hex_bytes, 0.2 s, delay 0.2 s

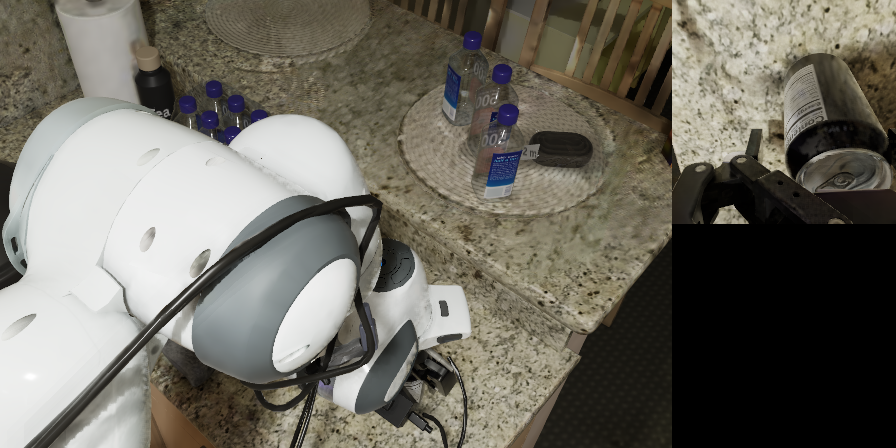R 104 900 526, 17 97 20, -77 0 64, 88. Camera 985, 0 74 67, 100 0 0

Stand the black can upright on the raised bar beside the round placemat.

80080080080080080000A
